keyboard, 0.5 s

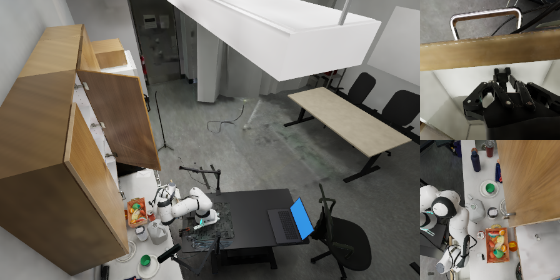R -455 2125 1276, -19 98 -8, 30 -2 -95, 43. Camera 2001, 0 67 74, 100 0 0

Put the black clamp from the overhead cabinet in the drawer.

> x40
